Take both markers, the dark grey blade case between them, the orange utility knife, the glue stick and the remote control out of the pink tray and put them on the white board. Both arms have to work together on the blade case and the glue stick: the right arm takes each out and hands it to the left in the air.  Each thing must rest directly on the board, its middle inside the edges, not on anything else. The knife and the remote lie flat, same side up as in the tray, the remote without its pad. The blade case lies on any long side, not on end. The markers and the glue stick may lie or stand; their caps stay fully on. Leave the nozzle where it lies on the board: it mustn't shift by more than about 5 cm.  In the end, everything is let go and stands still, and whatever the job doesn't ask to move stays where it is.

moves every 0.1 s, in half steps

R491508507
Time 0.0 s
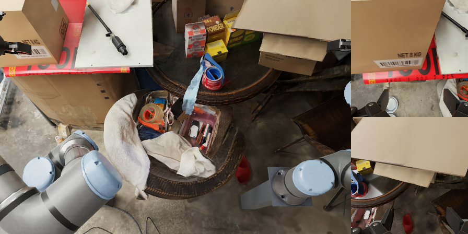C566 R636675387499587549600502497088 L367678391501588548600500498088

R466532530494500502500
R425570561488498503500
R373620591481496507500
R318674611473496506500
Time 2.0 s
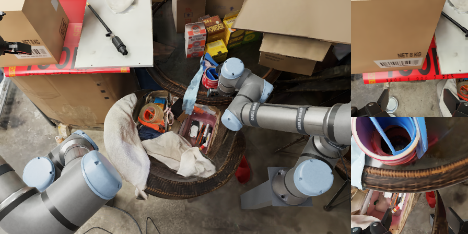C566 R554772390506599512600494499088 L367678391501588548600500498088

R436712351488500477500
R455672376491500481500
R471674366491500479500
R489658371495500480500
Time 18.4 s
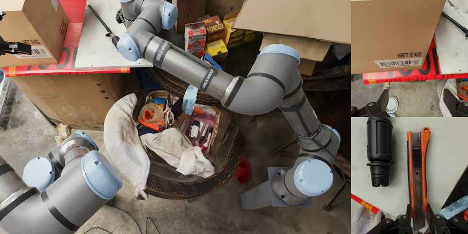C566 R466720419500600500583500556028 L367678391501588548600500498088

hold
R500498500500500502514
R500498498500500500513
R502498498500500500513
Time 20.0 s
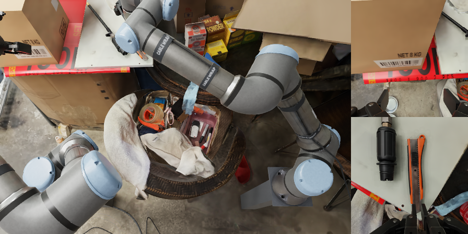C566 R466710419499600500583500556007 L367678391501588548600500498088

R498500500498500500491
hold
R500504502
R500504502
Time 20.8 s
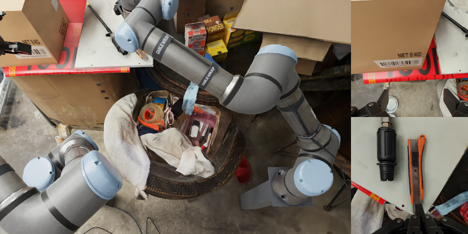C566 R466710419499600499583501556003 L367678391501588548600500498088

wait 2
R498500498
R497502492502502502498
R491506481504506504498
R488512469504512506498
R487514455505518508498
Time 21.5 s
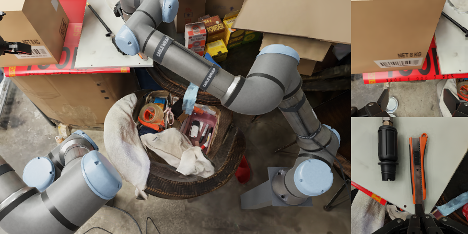C566 R465712417498600500584501554003 L367678391501588548600500498088

R488522441505522512498
R493530427505526514498
R502538416505530516498
R513546403505532518498
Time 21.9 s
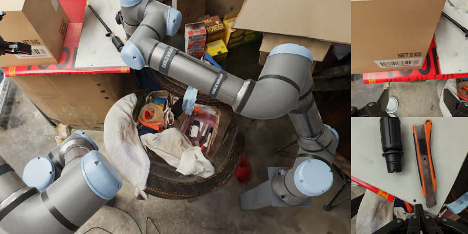C566 R464716409493600503589505545003 L367678391501588548600500498088

R524552393505534520498
R538558386502536522498
R550562383502536522498
R562566384500534524498
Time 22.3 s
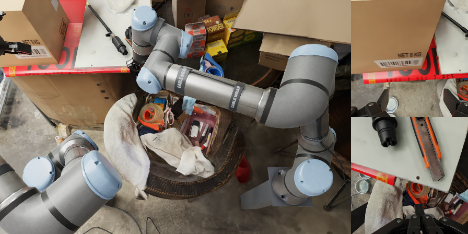C566 R468723396485599506594512532003 L367678391501588548600500498088

R570566387498532522498
R576564393498530522498
R577558401497528520498
R572552413497524518498
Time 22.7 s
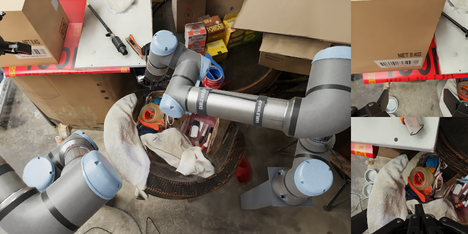C566 R476731383477597508596521519003 L367678391501588548600500498088

R563542428497520514498
R548530447497514510498
R530518466498508506498
R517510481500504504498
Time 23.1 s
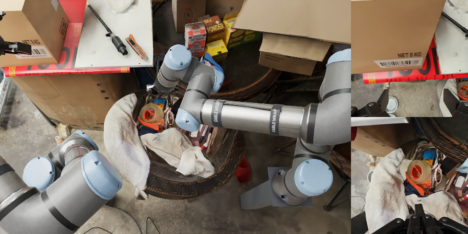C566 R482735376473596509596525513003 L367678391501588548600500498088

R509504489
R504500494
R502498496
hold
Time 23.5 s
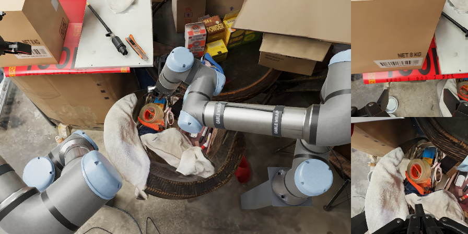C566 R483736375473596509596526512003 L367678391501588548600500498088

hold
R500514500500502500498
R504560500498504496498
R510626501497508492498
R526702496495510488498
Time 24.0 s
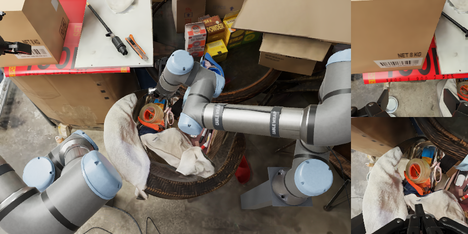C566 R484742375474596509596525511003 L367678391501588548600500498088

R551770490493514483498
R547728489495512486498
R576760481493514483498
R561692484495512488498
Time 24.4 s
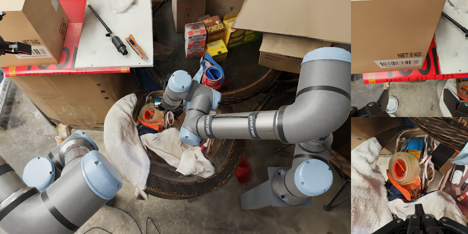C566 R489771374480598508598520505003 L367678391501588548600500498088

R594726475495514486498
R627750465493516481498
R610704470495514486498
R639714460495514484498
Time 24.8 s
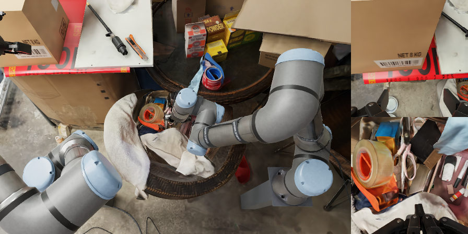C566 R501797371486599507599514499003 L367678391501588548600500498088

R658702453495516482498
R629656463497512486498
R637644460497512486498
R627620463497510488498
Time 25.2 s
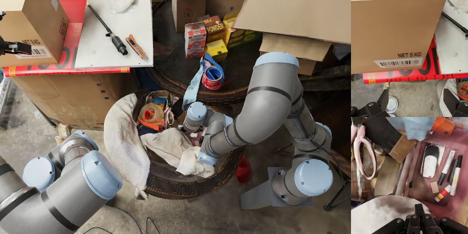C566 R518818366493600506599508493003 L367678391501588548600500498088

R607596468497510490498
R578566477499506492498
R549540485498504494498
R527522492
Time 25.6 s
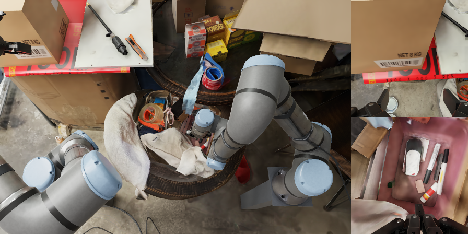C566 R528827363496600505599504490003 L367678391501588548600500498088

R514512497
R506508498
R504506498
R502504500
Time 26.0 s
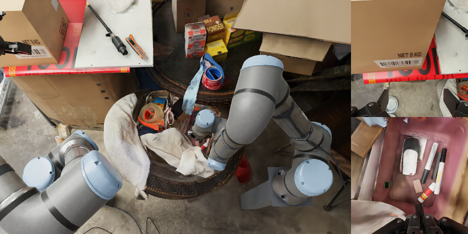C566 R529828362497600505599503490003 L367678391501588548600500498088

hold
hold
hold
R489522517500506504498
R476574554501520514498
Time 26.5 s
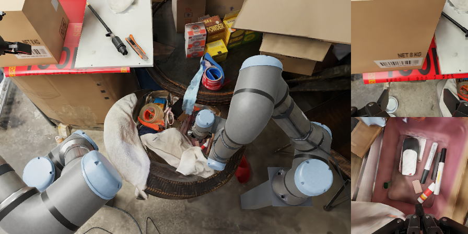C566 R529829363497600505599503489003 L367678391501588548600500498088

R470626588502534524498
R473640596504538526498
R482614577502530522498
R492576550503520514498
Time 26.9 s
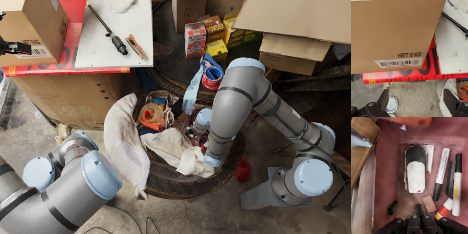C566 R526843373489599507596513476003 L367678391501588548600500498088

R496542528501510508498
R499520514500506504498
R500510506
R498504502
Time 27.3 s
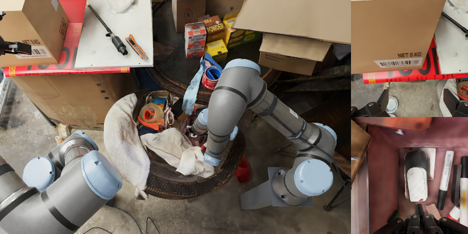C566 R526847376487599508595515472003 L367678391501588548600500498088

hold
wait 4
R502504506500498502498
R501512514
R503516520500498506498
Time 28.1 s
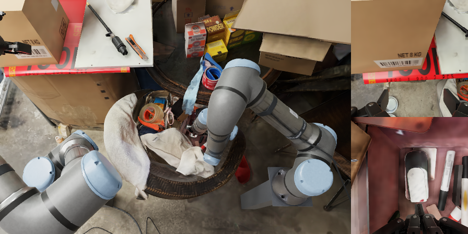C566 R525848376486599507595516472003 L367678391501588548600500498088

R502522524500500506498
R502522524500500506498
R502522522498500506498
R503520520
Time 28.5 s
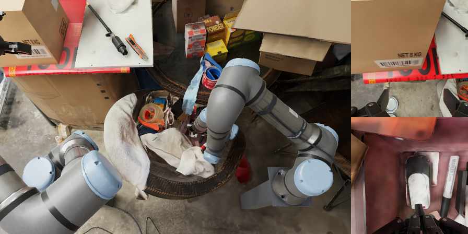C566 R526850379483598507594518472003 L367678391501588548600500498088

R503518518
R503516518500500504498
R503516516
R503514514500500504498
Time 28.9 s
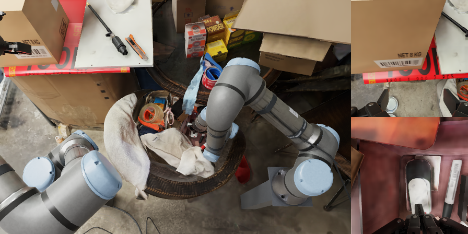C566 R526852381482598506594519472003 L367678391501588548600500498088

R501512514
R501510510
R501510508
R502512506
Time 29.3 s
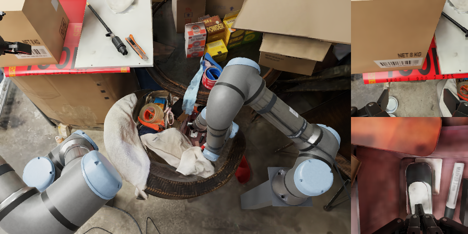C566 R526853382481598506594520472003 L367678391501588548600500498088

R502512504
R502512502
R500510502
R500510500
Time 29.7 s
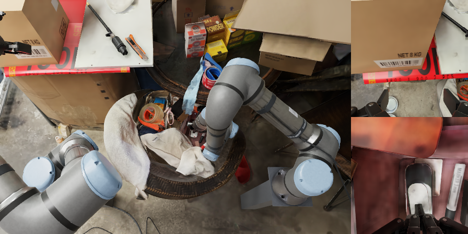C566 R526855383481598506594520472003 L367678391501588548600500498088

R500510500
R500508500
R502508500
R502508500
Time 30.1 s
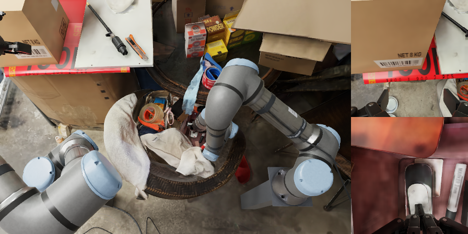C566 R526856383481598506594520472003 L367678391501588548600500498088

R502508500
R500510500
R500510500
R500510500
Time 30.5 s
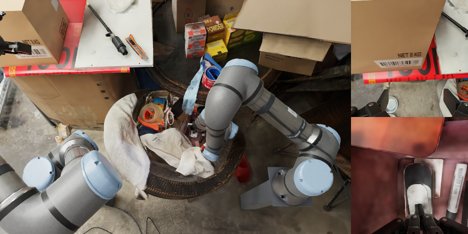C566 R526856382481598506594520472003 L367678391501588548600500498088

R500508500
R500506500
R500504500
hold
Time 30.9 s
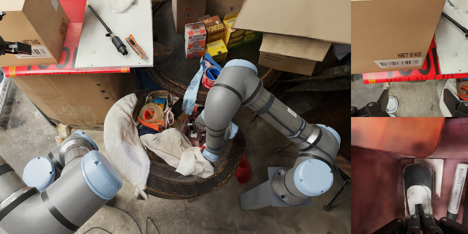C566 R526857383481598506594520472003 L367678391501588548600500498088

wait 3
R502500500
hold
R506500498
R506500498
R508500499
R508500497
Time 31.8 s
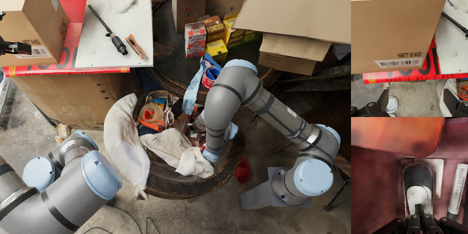C566 R526857383480598506594521472003 L367678391501588548600500498088

R510500497
R510500497
R512500497
R512502497
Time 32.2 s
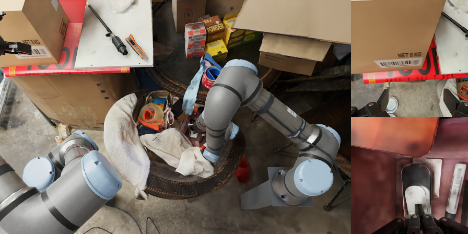C566 R527857382480598506594521472003 L367678391501588548600500498088

R512500497
R512502497
R512502497
R510502497
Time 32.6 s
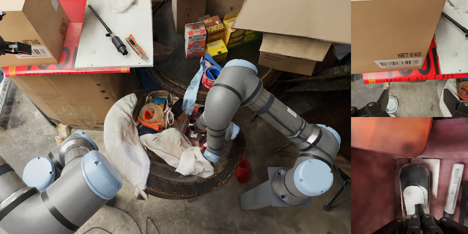C566 R527857382480598506594521472003 L367678391501588548600500498088

R510500497
R510500497
R508500497
R508500499
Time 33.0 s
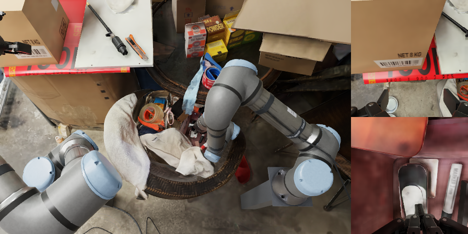C566 R528857382480598506594521472003 L367678391501588548600500498088

R506500498
R506500498
R504500498
R504500498
R504500498
R504500498
R504500500
R504500500
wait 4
R504496500
R504492500
R502484498500500500518
R500476496500500500518
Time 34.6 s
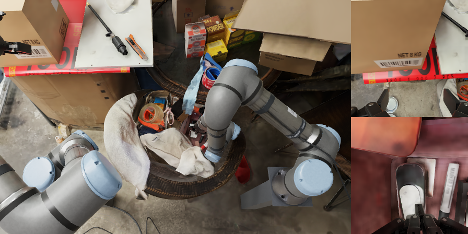C566 R529857381481598506594520472003 L367678391501588548600500498088

R499468492502500500540
R499460488506502500540
R499464488508502499540
R499470490506502500536
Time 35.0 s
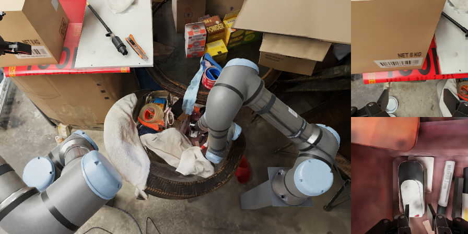C566 R529853380481598508594520472038 L367678391501588548600500498088

R497478492504500500524
R496486496502500500514
R496490498502500500505
R498492500
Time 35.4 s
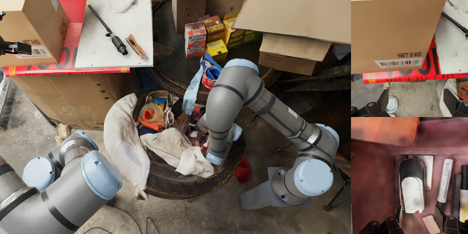C566 R529852379481598509594520472057 L367678391501588548600500498088

R498494502
R498496502
R498496502
hold
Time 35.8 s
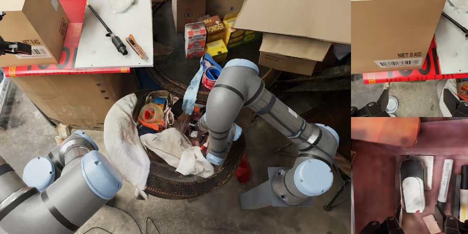C566 R529851379481598509594521472057 L367678391501588548600500498088

hold
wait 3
R496512504498500502500
R491522507496498502500
R487532513496498504500
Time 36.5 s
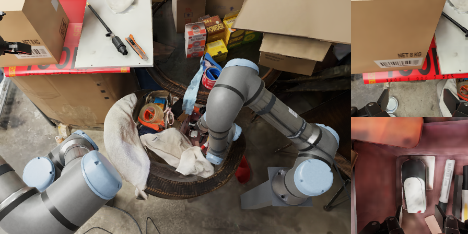C566 R528852380481598509594521472057 L367678391501588548600500498088

R487540515494498504500
R489538513494498504500
R491538509
R494536506
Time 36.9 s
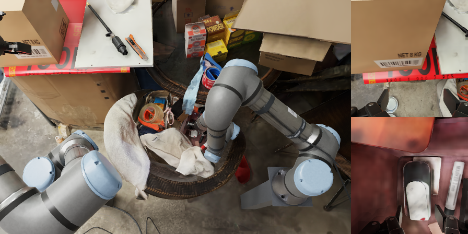C566 R526856382479598507594522473057 L367678391501588548600500498088

R496534504
R498532502
R498528500
R500524500
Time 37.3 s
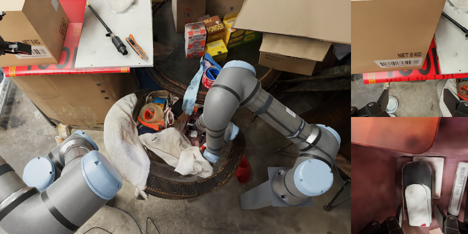C566 R526859382479598506594522473057 L367678391501588548600500498088

R500518500500500500460
R500512500500500500460
R500508500500500500460
R500506498
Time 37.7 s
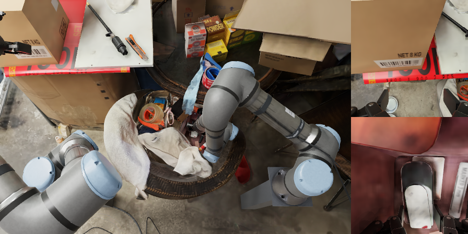C566 R526860382478597506594522473051 L367678391501588548600500498088

R502504498500500498460
R502504498500500498460
R504498498500500498460
R504492498
R506480494
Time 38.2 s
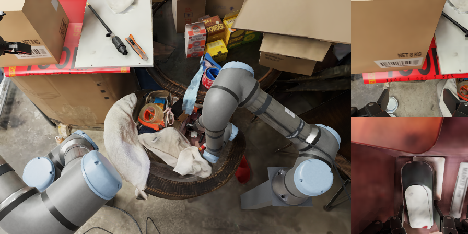C566 R526861382479598506594522473051 L367678391501588548600500498088

R509468493
R506466494
R505462488
R503462482
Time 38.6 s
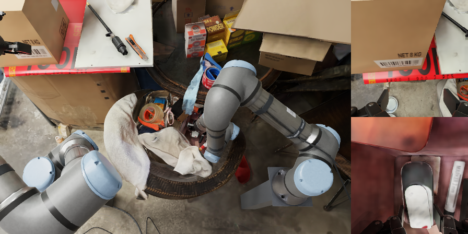C566 R527857381479598506594522473051 L367678391501588548600500498088

R502460478
R500458474
R497466480
R497476486
